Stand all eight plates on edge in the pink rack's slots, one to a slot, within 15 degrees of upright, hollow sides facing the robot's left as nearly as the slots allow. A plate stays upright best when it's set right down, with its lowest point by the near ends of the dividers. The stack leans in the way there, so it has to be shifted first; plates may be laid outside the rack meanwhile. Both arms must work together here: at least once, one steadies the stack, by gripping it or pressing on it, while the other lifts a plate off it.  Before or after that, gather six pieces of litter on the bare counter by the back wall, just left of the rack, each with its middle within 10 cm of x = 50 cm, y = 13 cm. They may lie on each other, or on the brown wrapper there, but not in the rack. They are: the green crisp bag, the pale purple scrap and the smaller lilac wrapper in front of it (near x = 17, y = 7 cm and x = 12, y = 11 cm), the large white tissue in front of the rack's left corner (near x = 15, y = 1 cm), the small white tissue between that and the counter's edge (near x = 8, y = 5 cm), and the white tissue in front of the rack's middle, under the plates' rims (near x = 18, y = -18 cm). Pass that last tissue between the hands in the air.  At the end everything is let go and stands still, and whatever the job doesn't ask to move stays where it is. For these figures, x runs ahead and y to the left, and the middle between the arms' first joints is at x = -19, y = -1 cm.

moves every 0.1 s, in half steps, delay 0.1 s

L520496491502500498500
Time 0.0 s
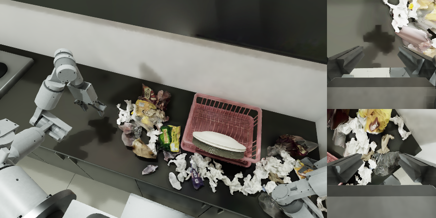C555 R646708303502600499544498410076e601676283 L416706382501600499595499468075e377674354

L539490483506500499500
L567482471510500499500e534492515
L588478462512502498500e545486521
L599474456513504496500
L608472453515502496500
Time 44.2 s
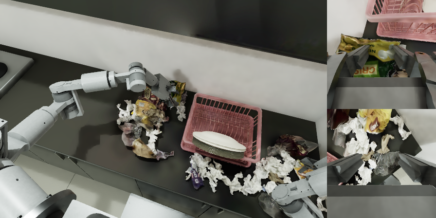C555 R646708303502600499544498410076e601676283 L519717415552583520495526404052e402650372

L527548548
L519542523
L511536510
L506520503
L502504498
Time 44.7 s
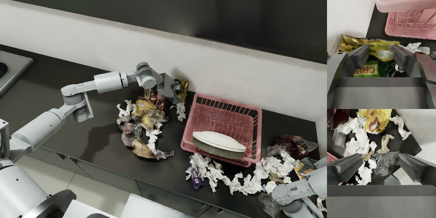C555 R646708303502600499544498410076e601676283 L525726424553582520495527404052e412651370

hold
hold
L500502500498500502523
L500502500498500502523
L500500500500500500521
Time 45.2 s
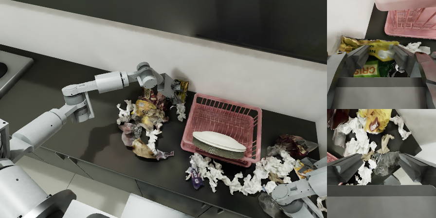C555 R646708303502600499544498410076e601676283 L525727424553583520495526404059e413651370

L500500500500500500507
hold
hold
hold
L488480496
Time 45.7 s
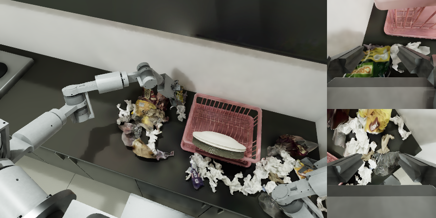C555 R646708303502600499544498410076e601676283 L525728424552583520495526403073e412651370

L475460490
L465452477
L459450464499500504500
L460472425496500514500
L465494392493500521500
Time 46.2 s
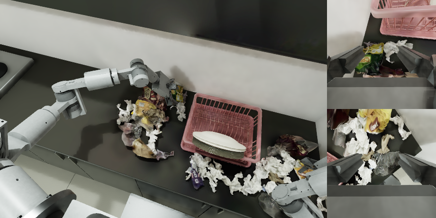C555 R646708303502600499544498410076e601676283 L517718416550585519495524403073e404649373

L468504376491502523496
L468506370490502525500
L469508366490502525494e538514489
L469506364490504525500e545520484
L471508364490502525500
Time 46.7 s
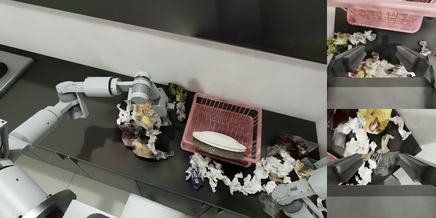C555 R646708303502600499544498410076e601676283 L508719381529595510490513401068e409649372

L471506366491502523500
L475504383491502521500
L476504400493502519500
L484504427494502513495
L491502452497502508495
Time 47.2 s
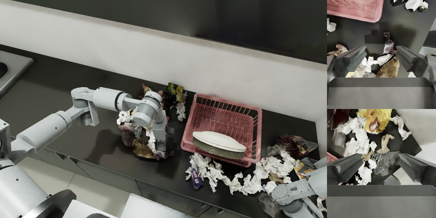C555 R646708303502600499544498410076e601676283 L501720350510599501488502401067e422652367

L495500479
L499500494
hold
hold
L500520498
L503542496
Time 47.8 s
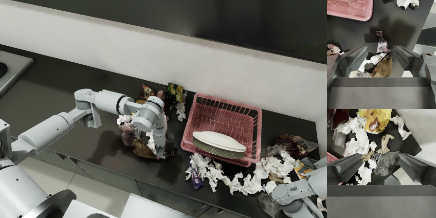C555 R646708303502600499544498410076e601676283 L500721345508600500487501401062e424653366

L501560492
L503570490
L503560494
L503548496
L502542498
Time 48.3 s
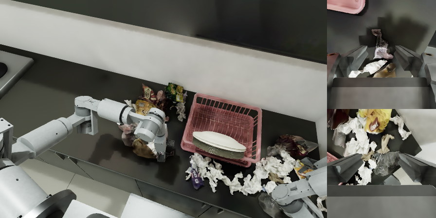C555 R646708303502600499544498410076e601676283 L501736344508600501488502401062e423660362

L500536498
L500524498
L500516500
L500508500
hold
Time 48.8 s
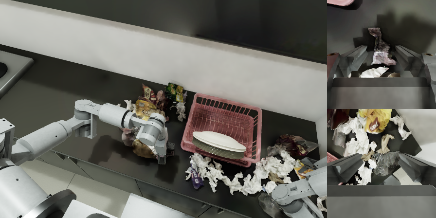C555 R646708303502600499544498410076e601676283 L501743344508600501488502401062e422662360

L500500500500500500495
L500500500500500500495
L500500500500500500494
L500500500500500500494
L500500500500500500494
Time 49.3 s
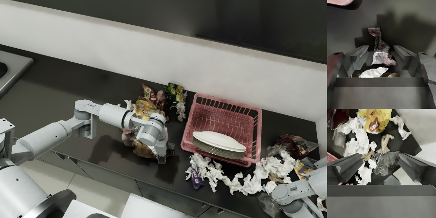C555 R646708303502600499544498410076e601676283 L501743344508600501488502401055e422663360

L500500500500500500494
L500500500500500500494
L500500500500500500494
L500500500500500500494
L500500500500500500494
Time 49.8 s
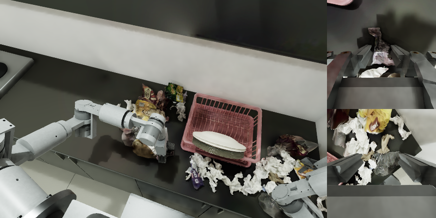C555 R646708303502600499544498410076e601676283 L501743344508600501488502401043e422663360

L500500500500500500494
L500500500500500500494
L500500500500500500494
L500500500500500500494
L500500500500500500494
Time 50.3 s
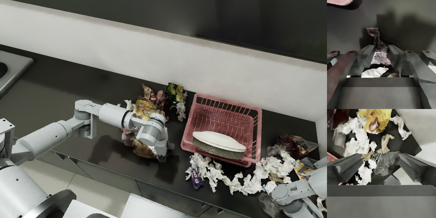C555 R646708303502600499544498410076e601676283 L501743344508600501488502401032e422663360

L500500500500500500494
L500500500500500500494
L500500500500500500494
L500500500500500500494
L500500500500500500494
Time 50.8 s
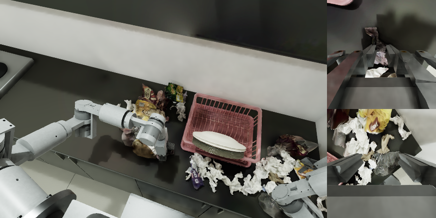C555 R646708303502600499544498410076e601676283 L501743344508600501488502401021e422663360

L500500500500500500494
L500500500500500500494
L500500500500500500494
L500500500500500500494
L500500500500500500495
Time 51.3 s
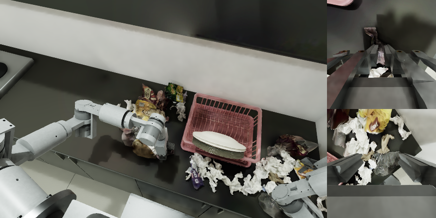C555 R646708303502600499544498410076e601676283 L501743344508600501488501401012e422663360

L500500500500500500495
L500500500500500500495
L500500500500500500495
hold
hold
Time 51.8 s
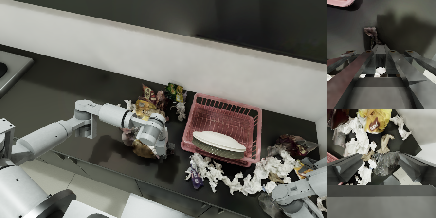C555 R646708303502600499544498410076e601676283 L502743344508600501488501401000e422662360

hold
hold
L500502500500500500507
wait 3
L500486500500498500514
L500470500500498502505
L495468503497488506540
L495468509497476510537
L495476507499480510540
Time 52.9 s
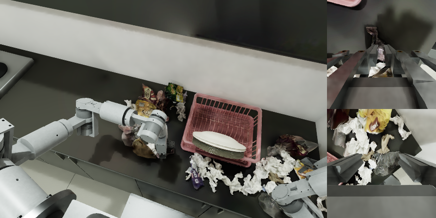C555 R646708303502600499544498410076e601676283 L500738345504600500495500400024e424661361

L497480506499484508535
L500490502499490504523
L502498500500498500511
hold
hold
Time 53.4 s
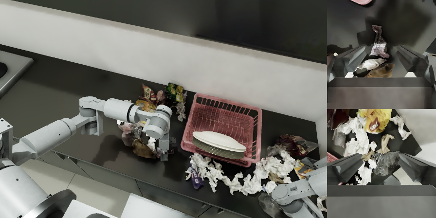C555 R646708303502600499544498410076e601676283 L500735346500600499505499400068e428658361

hold
L500502500
L500504502
L500504502
L500504500
L500506500
L500506500
L500504500
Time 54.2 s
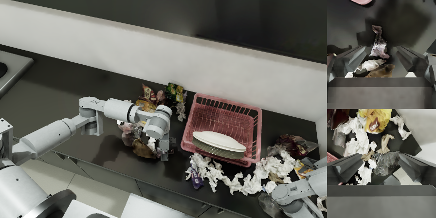C555 R646708303502600499544498410076e601676283 L500736346500600499505499400068e428659361

L500504500
L500504502
L500504502
L500504500
L500506500
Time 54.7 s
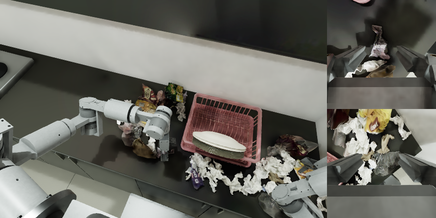C555 R646708303502600499544498410076e601676283 L500736346500600499505499400068e428659361

L500506500
L500504502
L498504502
L498504500
L500504500
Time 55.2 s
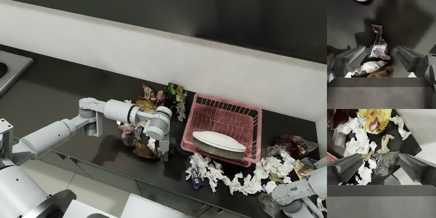C555 R646708303502600499544498410076e601676283 L500738346500600499505499400068e427659360

L500504500
L500504500
L500504502
L500506502
L500506500
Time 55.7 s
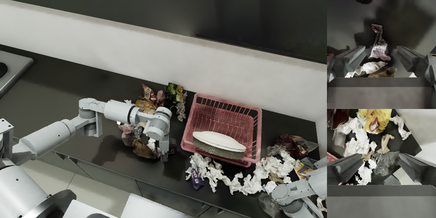C555 R646708303502600499544498410076e601676283 L500739346500600499505499400068e427660360

L500504500
hold
L500504500
L500506500
L500504502
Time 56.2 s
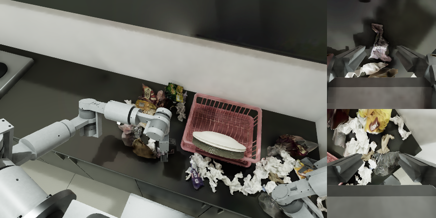C555 R646708303502600499544498410076e601676283 L500740346500600499505499400068e427660360

L500504502
L500504500
L500504500
L500506500
L500504500
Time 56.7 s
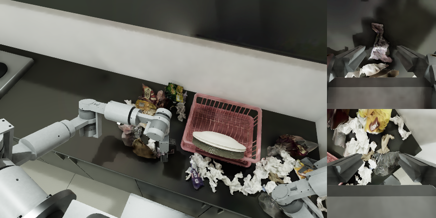C555 R646708303502600499544498410076e601676283 L500741346500600499505499400068e427661360

L500504500
L500504502
L500504502
L500506500
L500506500
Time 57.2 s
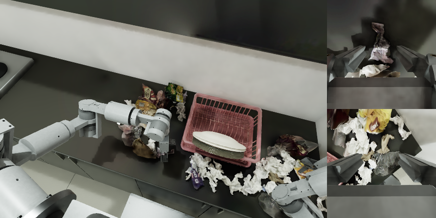C555 R646708303502600499544498410076e601676283 L500742347500600499505499400068e426661360

L500504500
L500504500
hold
L500504502
L500504502
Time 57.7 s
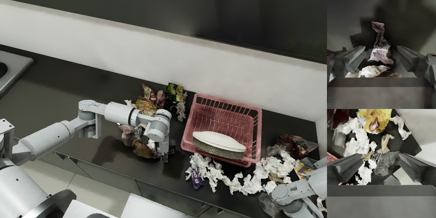C555 R646708303502600499544498410076e601676283 L500743347500600499505499400068e426661359

L500504500
L500504500
L500506500
L500506500
L500504500
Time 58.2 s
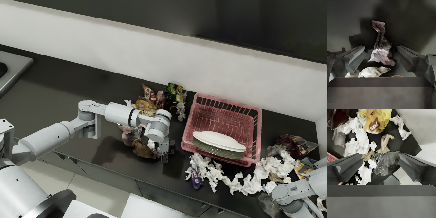C555 R646708303502600499544498410076e601676283 L500745347500600499505499400068e426662359

L500504500
L500504500
L500504500
L500504500
L500504500
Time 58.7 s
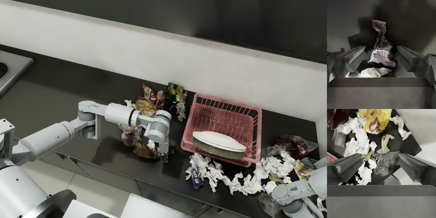C555 R646708303502600499544498410076e601676283 L500746347500600499505499400068e426662359

L500506500
L500506500
L500504500
L500504500
L500504500
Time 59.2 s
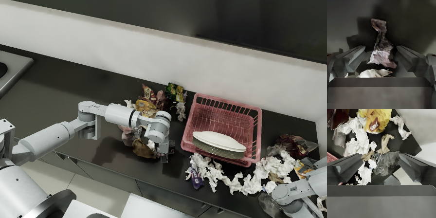C555 R646708303502600499544498410076e601676283 L500747347500600499505499400068e426663359

L500504498
L500500500
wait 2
L498498500
L498496498
hold
L500496500500500500495
L500498500500500500495
L500500500500500500494
L498498500500500500494
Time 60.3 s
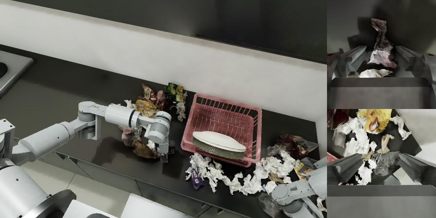C555 R646708303502600499544498410076e601676283 L500747347500600499505499400064e426663359

L500496500500500500495
L500496498500498500494
L498498498500498500494
L498498500500500500494
L500498500500500500494
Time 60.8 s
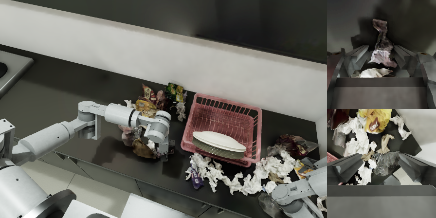C555 R646708303502600499544498410076e601676283 L500746348500600500505500400055e426663359

L500498500500500500494
L500498500500500500494
L498500498500500500494
L500500500500500500494
L500500500500500500494
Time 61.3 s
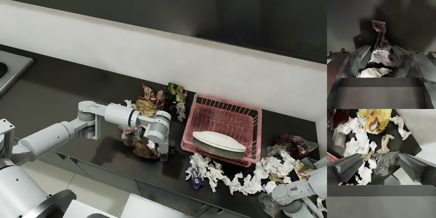C555 R646708303502600499544498410076e601676283 L500745347501600500505500400046e426662359

L500500500500500500494
L498500500500500500494
L498500500500500500494
L498500500500500500494
L498500500500500502494
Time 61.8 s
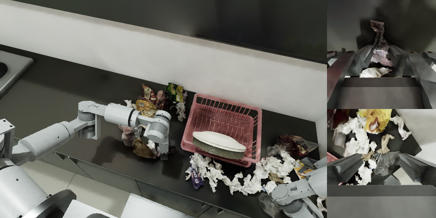C555 R646708303502600499544498410076e601676283 L500745347501600500505500400037e426662359

L500500498500500502494
L498500500500500502494
L500498500500500500494
L498500500500500500495
L498500500500500500495
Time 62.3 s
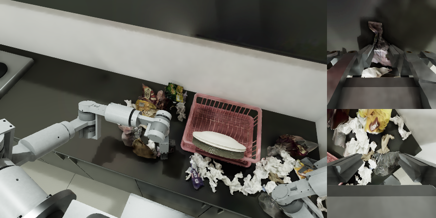C555 R646708303502600499544498410076e601676283 L500745348500600500505500400033e426662359

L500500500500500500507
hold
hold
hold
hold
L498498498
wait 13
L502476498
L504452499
